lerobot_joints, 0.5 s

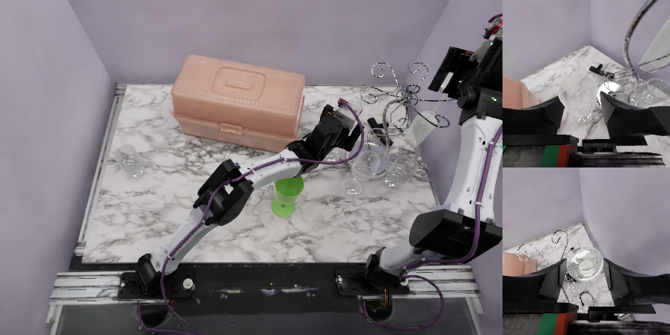R joints -22 87 105 -42 1 0, 401 -466 386, 84 -36 -41, -39 -92 0, 74. L joints -56 144 120 14 -15 -3, 438 -258 164, 75 -64 -15, -65 -76 0, 72. Camera -164 56 955, 50 -2 -87, -2 -100 2
{"right_j1.pos": -22.3, "right_j2.pos": 87.5, "right_j3.pos": 105.3, "right_j4.pos": -41.9, "right_j5.pos": 1.2, "right_j6.pos": 0.4, "right_grip.pos": 81, "left_j1.pos": -55.5, "left_j2.pos": 143.8, "left_j3.pos": 120.5, "left_j4.pos": 14.3, "left_j5.pos": -14.8, "left_j6.pos": -2.8, "left_grip.pos": 79}

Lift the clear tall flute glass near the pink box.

{"right_j1.pos": -25.4, "right_j2.pos": 88.3, "right_j3.pos": 105.6, "right_j4.pos": -40.3, "right_j5.pos": 0.9, "right_j6.pos": 0.7, "right_grip.pos": 37, "left_j1.pos": -55.2, "left_j2.pos": 144.5, "left_j3.pos": 121.1, "left_j4.pos": 13.5, "left_j5.pos": -14.6, "left_j6.pos": -2.6, "left_grip.pos": 16}
